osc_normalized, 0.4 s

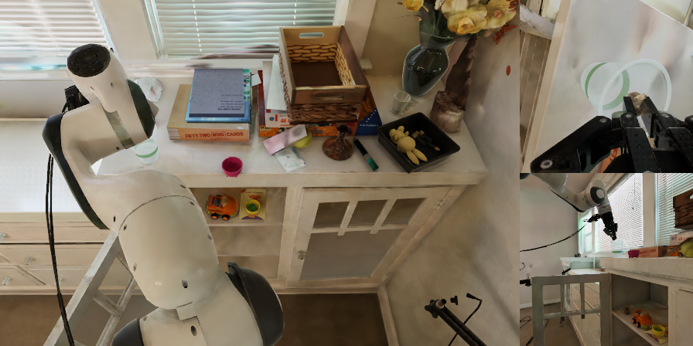R 781 153 519, 45 4 -89, 89 9 45, 14. Camera 96 -23 1143, 59 -14 -79, -23 -97 0

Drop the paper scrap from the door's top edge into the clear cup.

[0.001, 0.001, 0.003, -0.001, -0.006, -0.003, 1.00]
